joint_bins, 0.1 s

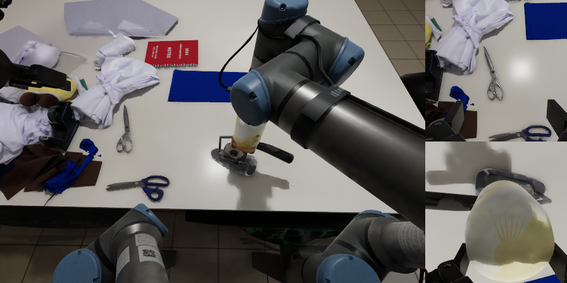R joints -51 -86 -104 -81 92 -124, 435 -121 264, -3 1 -100, 31 95 0, 82. L joints -45 -53 -110 -84 70 40, 375 362 444, 51 2 -86, -1 -100 -3, 87. Camera 68 -7 765, 47 2 -88, 2 -100 -1

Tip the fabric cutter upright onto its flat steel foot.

127 127 129 128 128 127 126 128 128 128 128 128 128 254
